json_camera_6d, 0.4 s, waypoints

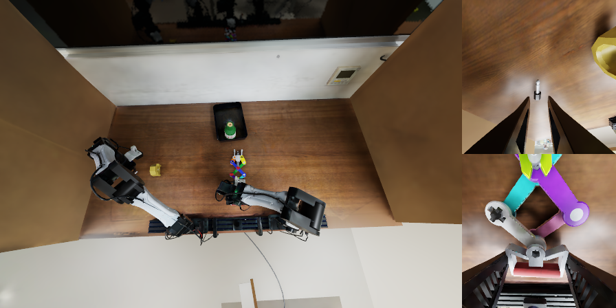R 37 238 862, 2 34 94, 100 1 -2, 76. L -543 88 890, -6 47 88, 87 45 -19, 27. Camera 910, -1 -37 -93
{"right": {"position": [0.037, 0.238, 0.862], "rotation": [0.013, -0.941, 0.337, 1.000, 0.007, -0.019], "gripper": 0.076}, "left": {"position": [-0.543, 0.088, 0.890], "rotation": [0.487, -0.758, 0.434, 0.871, 0.454, -0.186], "gripper": 0.027}}

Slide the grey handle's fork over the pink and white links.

{"right": {"position": [0.041, 0.240, 0.858], "rotation": [0.004, -0.941, 0.337, 1.000, -0.001, -0.016], "gripper": 0.035}, "left": {"position": [-0.543, 0.088, 0.890], "rotation": [0.487, -0.758, 0.434, 0.872, 0.453, -0.186], "gripper": 0.027}}
